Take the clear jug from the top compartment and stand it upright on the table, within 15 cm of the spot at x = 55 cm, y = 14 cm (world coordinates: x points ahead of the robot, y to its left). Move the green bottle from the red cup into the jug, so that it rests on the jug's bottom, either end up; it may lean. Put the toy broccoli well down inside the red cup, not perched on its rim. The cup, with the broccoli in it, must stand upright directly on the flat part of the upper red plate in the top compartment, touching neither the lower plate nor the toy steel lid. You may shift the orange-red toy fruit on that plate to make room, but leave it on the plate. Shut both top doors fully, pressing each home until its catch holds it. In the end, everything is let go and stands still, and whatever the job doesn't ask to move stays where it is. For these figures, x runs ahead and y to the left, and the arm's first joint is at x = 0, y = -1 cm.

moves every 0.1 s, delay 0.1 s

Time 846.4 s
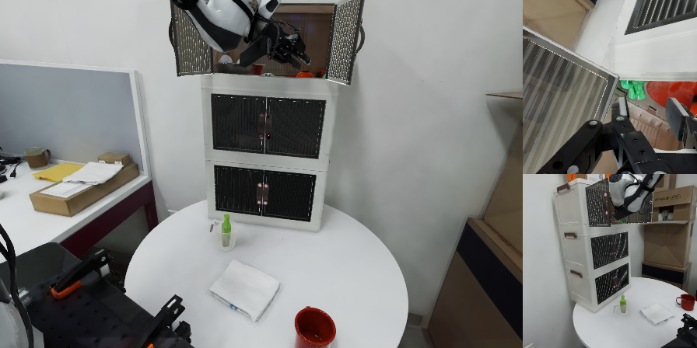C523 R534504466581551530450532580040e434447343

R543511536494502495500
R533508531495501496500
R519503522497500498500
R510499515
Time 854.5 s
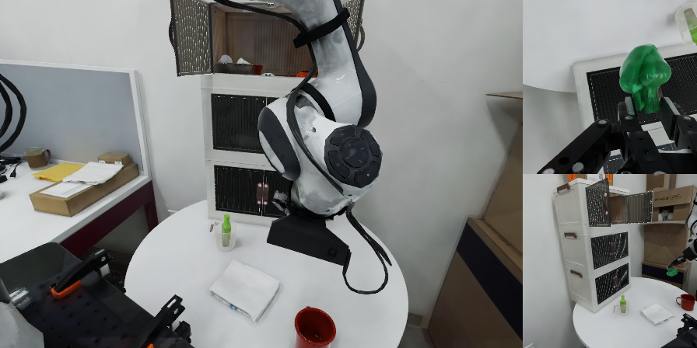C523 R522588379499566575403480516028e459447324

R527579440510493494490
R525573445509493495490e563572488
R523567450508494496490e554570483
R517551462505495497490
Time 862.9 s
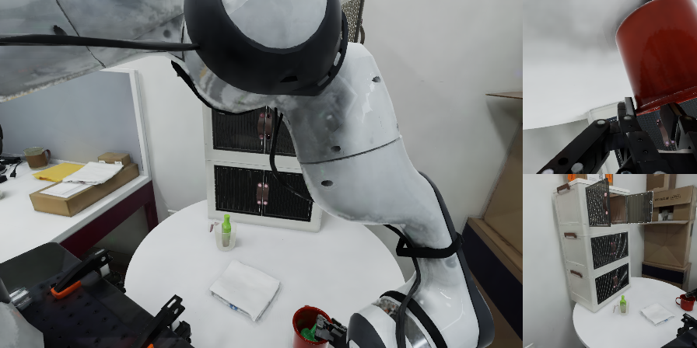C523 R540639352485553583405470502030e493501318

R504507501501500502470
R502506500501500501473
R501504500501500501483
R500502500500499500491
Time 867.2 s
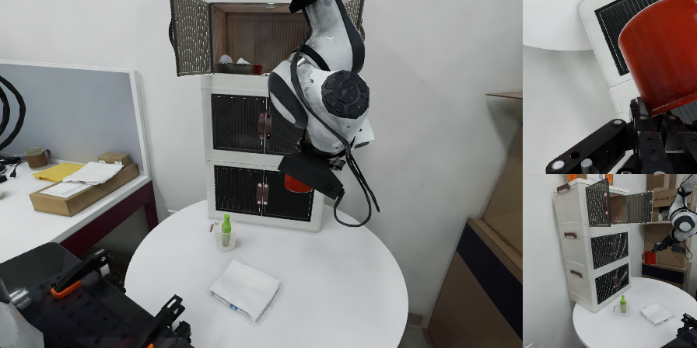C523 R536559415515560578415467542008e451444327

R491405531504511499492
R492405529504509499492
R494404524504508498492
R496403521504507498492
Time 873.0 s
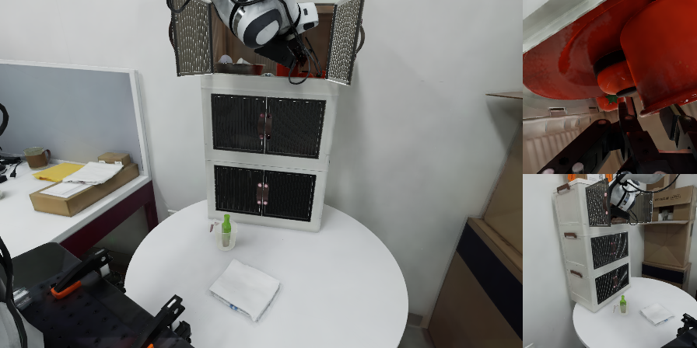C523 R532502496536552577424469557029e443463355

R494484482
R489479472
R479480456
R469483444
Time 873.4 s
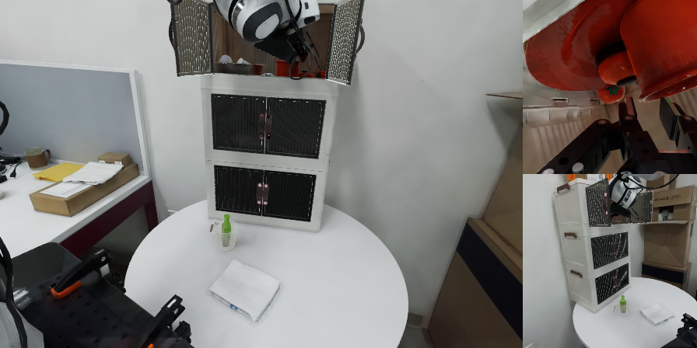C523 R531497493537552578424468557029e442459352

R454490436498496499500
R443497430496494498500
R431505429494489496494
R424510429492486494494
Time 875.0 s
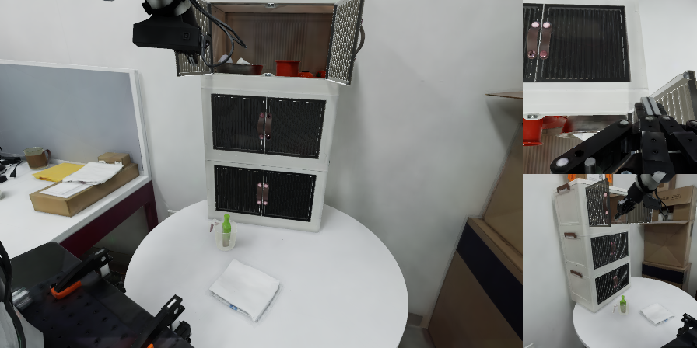C523 R451505434506564577400497510000e410428289

R439505507498496499500
R449504524
R465503543
R477503557
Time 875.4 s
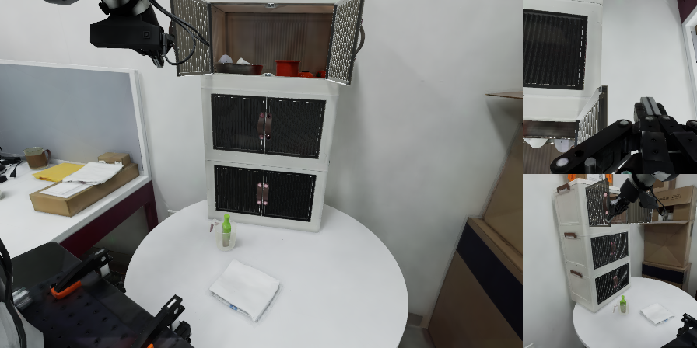C523 R430507434502566575400500502000e405429286

R489503562
R498504561501503501500
R512503545501503502500
R522501529501502502500
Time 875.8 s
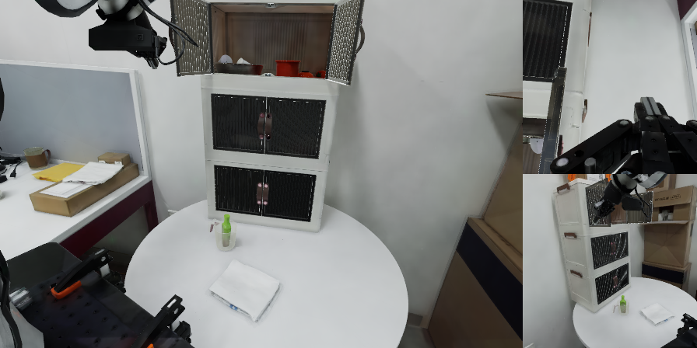C523 R424509448503566575400502503000e407428297

R540498509501502502500
R555495495
R567493490
R572493488
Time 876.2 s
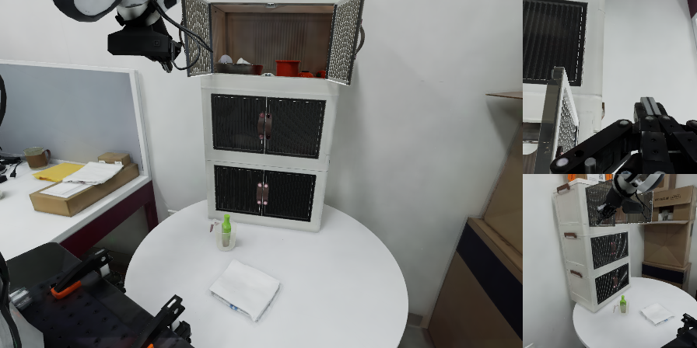C523 R435510448505567574400501506000e410428301

R573492493
R572492499502498501500
R571492510502498501500
R573494521
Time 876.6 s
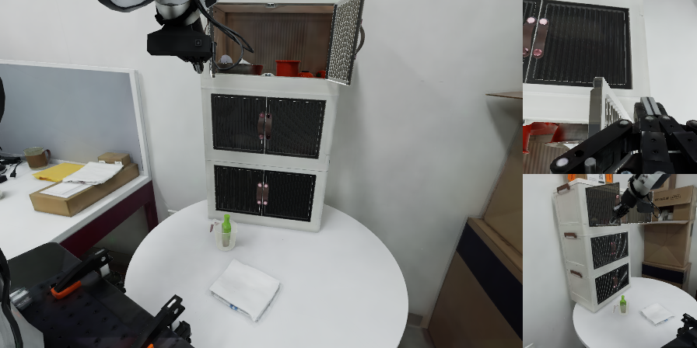C523 R458509443505567574400501506000e414428300

R573498535
R574501545
R569503557
R565504564
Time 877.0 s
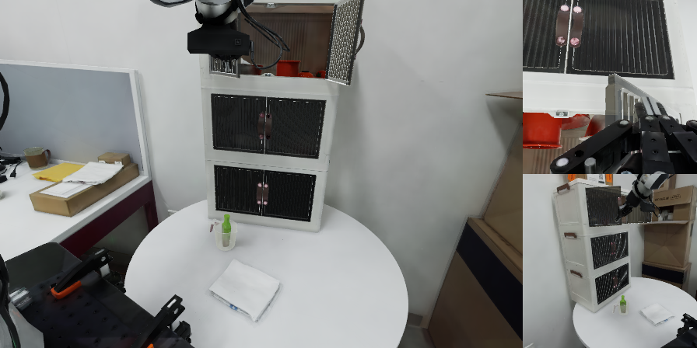C523 R477507449504566575400500506000e421429308

R554504565
R545504562
R534504552
R526503542
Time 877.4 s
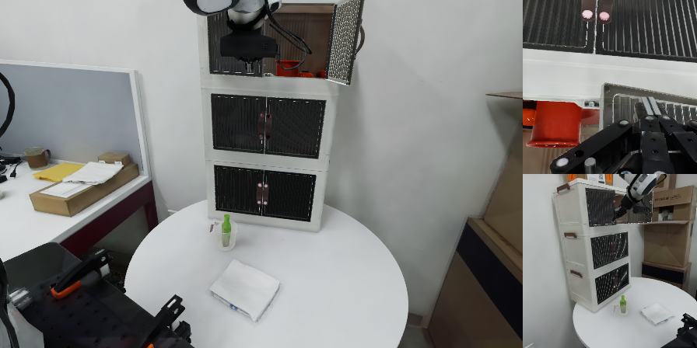C523 R490508464504565576400501504000e430434322

R519502528
R514501518
R512501512
R510501508
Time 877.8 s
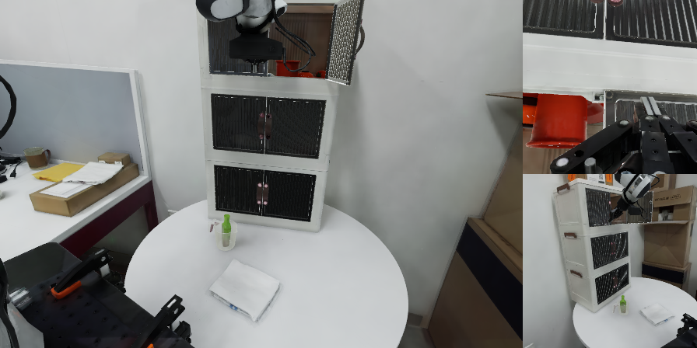C523 R494508471503565576400500504000e434437328

R507501506
R504502504
R502501504
R502501504
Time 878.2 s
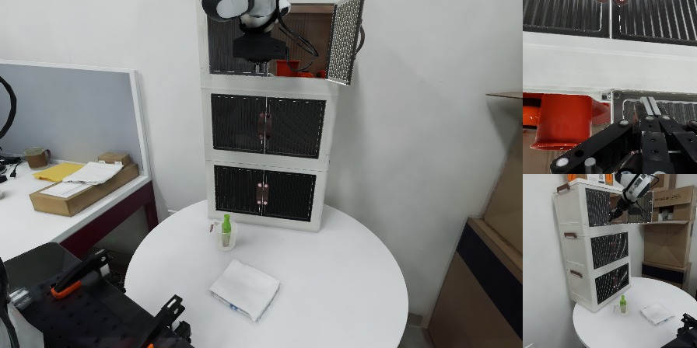C523 R495508471503566575400500504000e434438329

R502501504
R502501504
R501501504
R502501504
R502501504
R502501504
R502501504
R502501504
R502501506
R502501507
R502501507
R502501507
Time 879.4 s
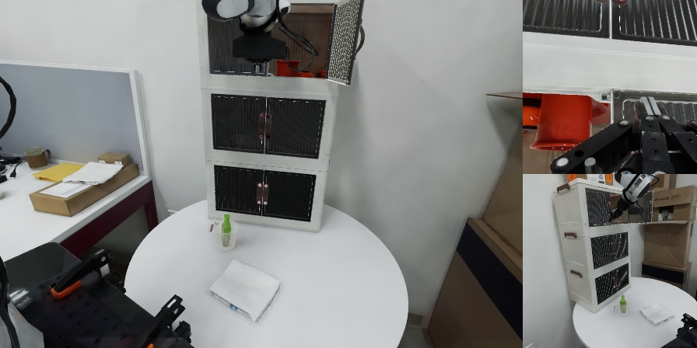C523 R495508471503566575400500504000e434438329

R503500500
R503500493
R509499473
R515498454
R529497435502498500500
R538495420502496500500
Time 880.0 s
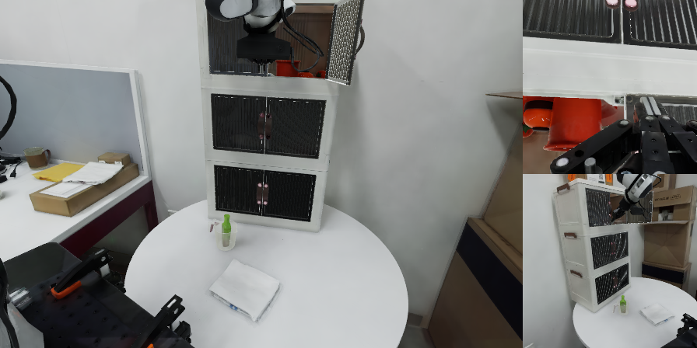C523 R502509466504566575400500506000e435437327

R545493414503495500500
R547492413503495500500
R545493417503495500500
R543495421504495500500
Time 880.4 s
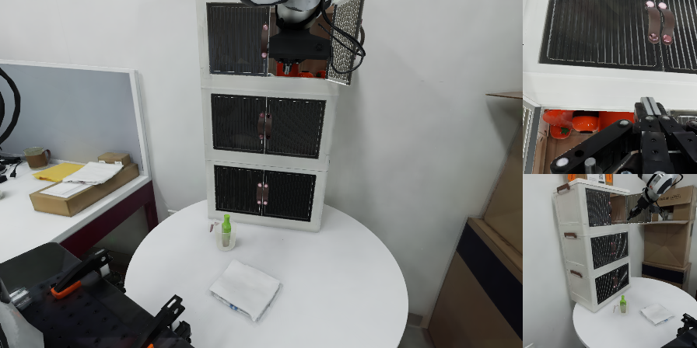C523 R519508445502566575400500503000e437435319

R542495426504494500500
R543496428505494500500
R549495437505495499500
R557494446505496499500
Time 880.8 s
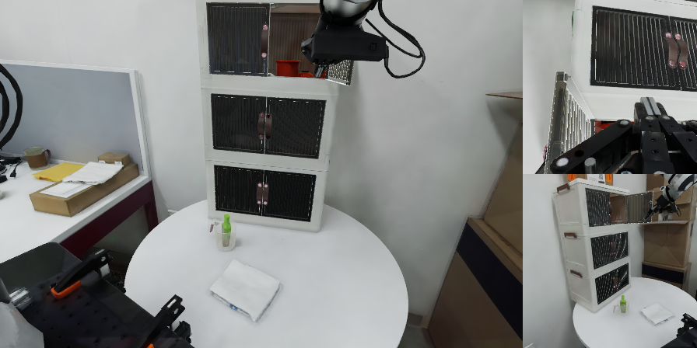C523 R536508422499565576400499499000e441434314

R561496468505497499500
R563500486504497499500
R555503510504497499500
R547505528504497499500
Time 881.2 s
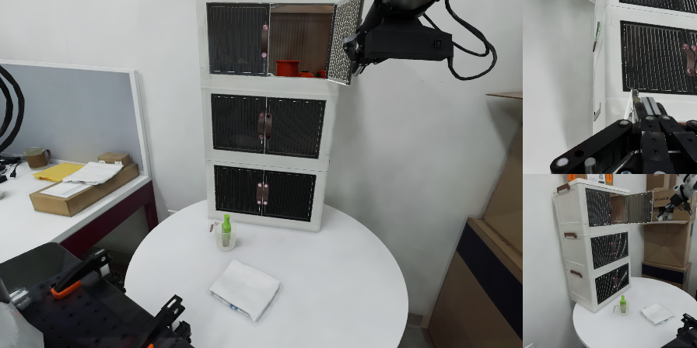C523 R554507409498564577400499498000e449438315

R536504546504497499500
R528501556504498500500
R514498552504499500500
R504496545504500501500
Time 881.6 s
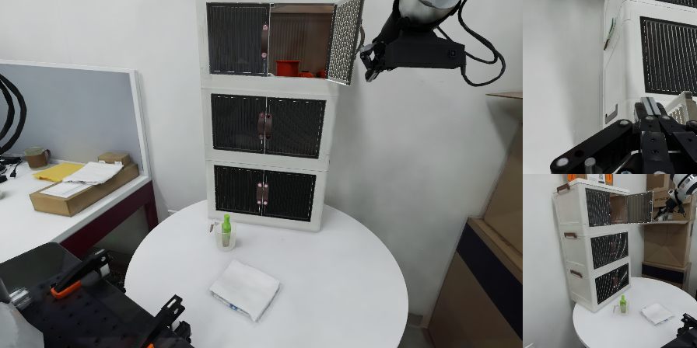C523 R564510420497564576400500496000e459446322

R483494527504500501500
R468492512504501500500
R448491504504502500500
R429490500504502500500
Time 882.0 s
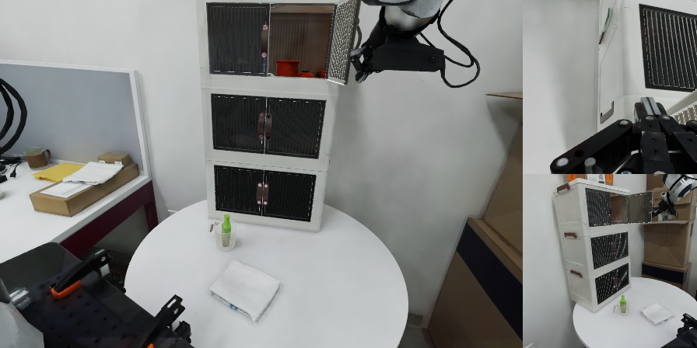C523 R561511429495565576400500494000e459449326

R415490504504502500500
R407491507504502500500
R408493515504501500500
R413496521503501500500
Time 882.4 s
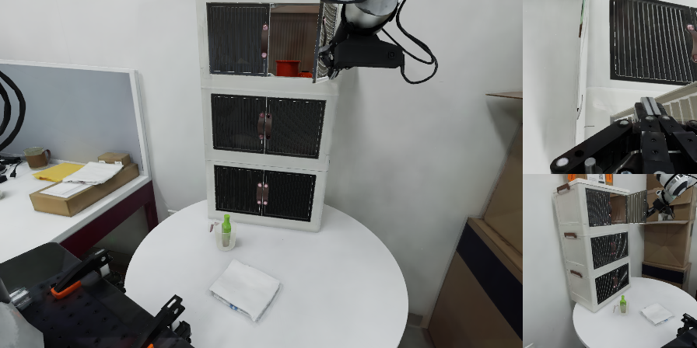C523 R542509435495564577400499494000e449441323

R424497531
R433498539502502500500
R447499548502503500500
R458499554502503500500
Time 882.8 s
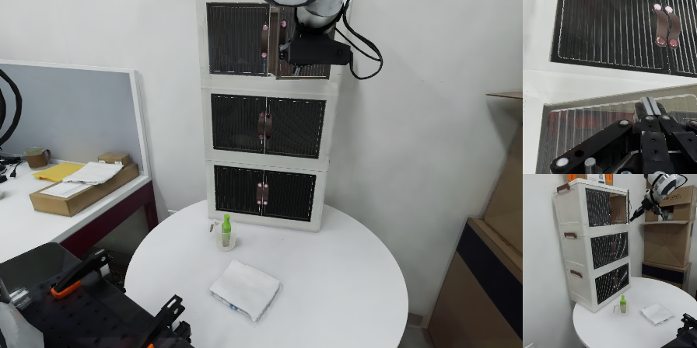C523 R520509448495563577400500493000e441437323

R473500551502503500500
R486501550
R497501539
R503501531
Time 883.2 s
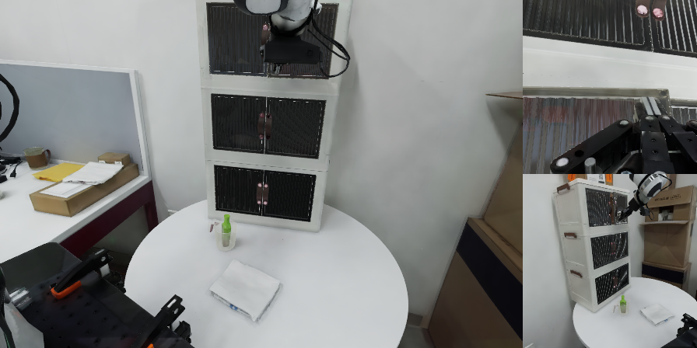C523 R510508465495562578400499494000e439439329

R505500519
R504499510
R500498500501501500514
R498497495501501500511
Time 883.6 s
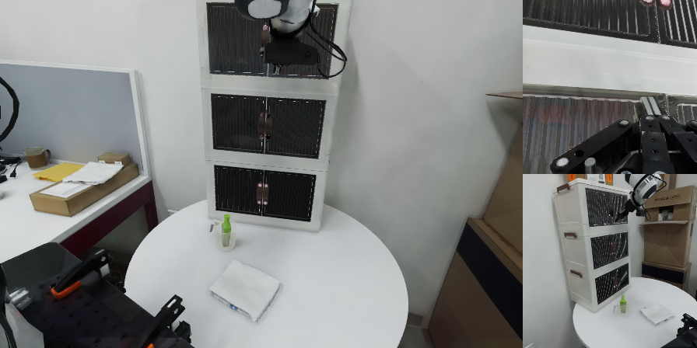C523 R510509469495563578400499494001e440441332

R492495481501502499540
R487493467501502499531
R480492453501502499540
R473490441502501500540
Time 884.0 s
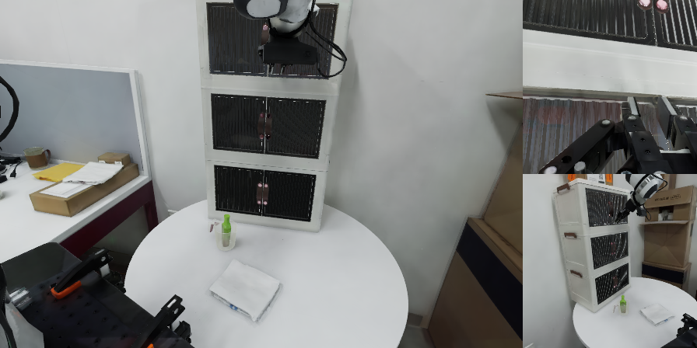C523 R509509466496563578400499495028e439440330

R474490444502500499540
R476492450502500499540
R481496463501500499536
R485499474501500499526
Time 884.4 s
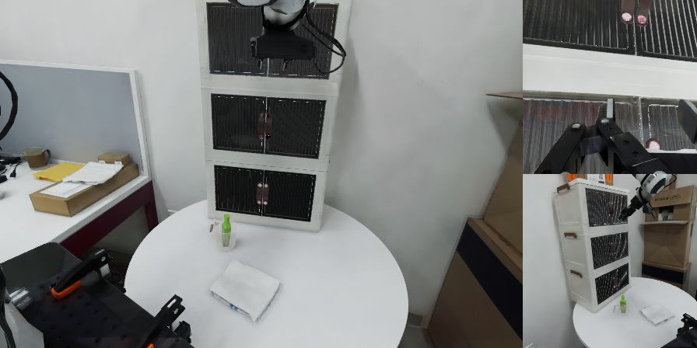C523 R505506456496563578400499496065e435435322

R489501481501500499517
R492501485502500499508
R493501487
R493500488
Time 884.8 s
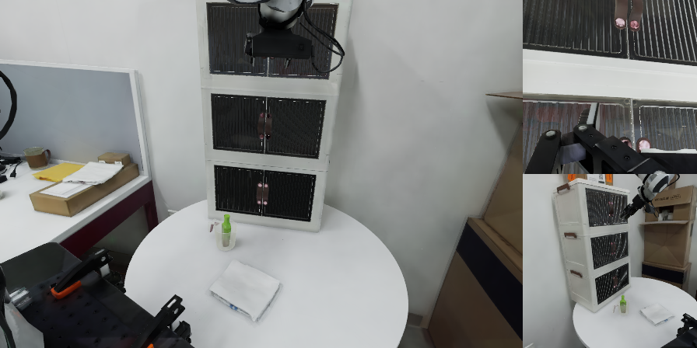C523 R504506453496562578400499495087e433433319

R494501491
R495501494
R498501498
hold
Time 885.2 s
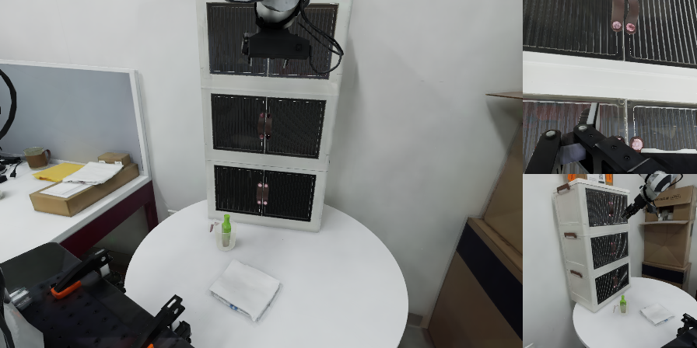C523 R502506449496561579400500495087e432432316

R502501502
R502501503
R502501503
R502501503
R502501503
R502501503
R502501503
R502501503
R502500503
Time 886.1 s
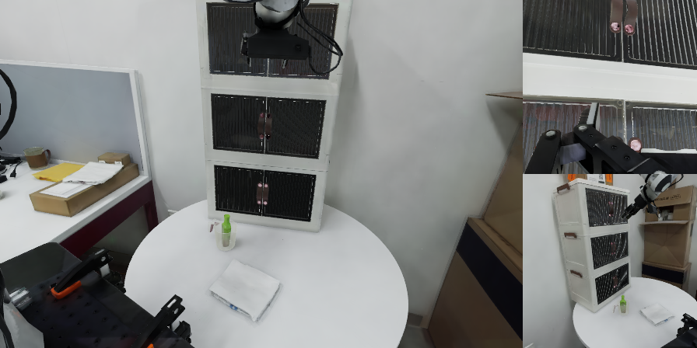C523 R502506449496562579400499496087e431432316

R502499503
R501499502
hold
hold
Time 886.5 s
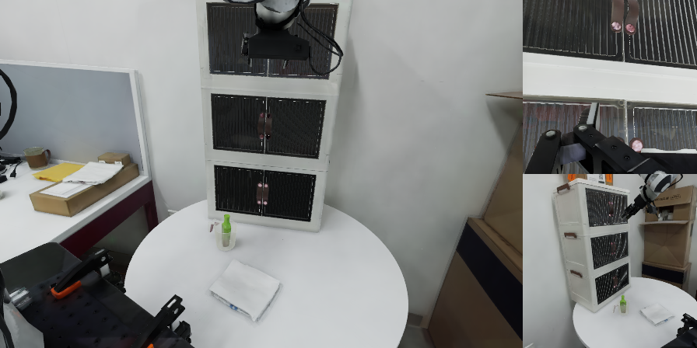C523 R502506450496561579400499496087e432432316

hold
hold
hold
hold
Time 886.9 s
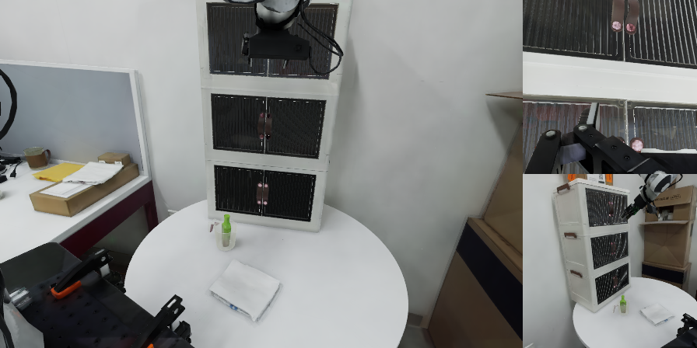C523 R502506450496561579400499496087e432432317

hold
hold
hold
hold
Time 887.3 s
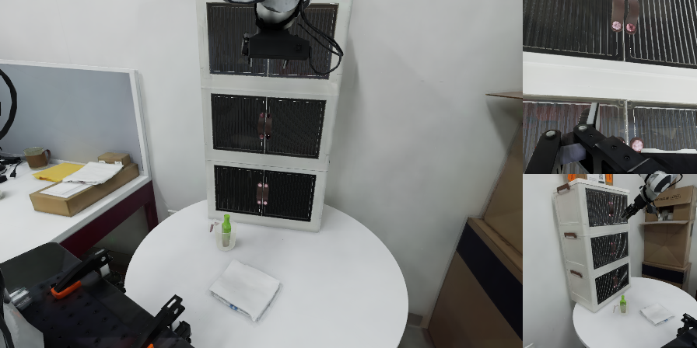C523 R502506450496561579400499496087e432432317

hold
hold
hold
hold
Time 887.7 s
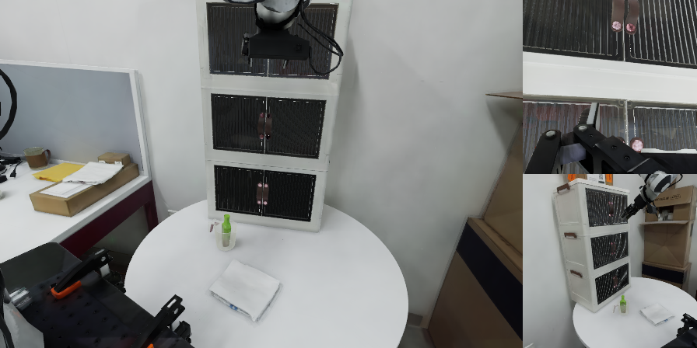C523 R502506450496561579400499496087e432432317

done
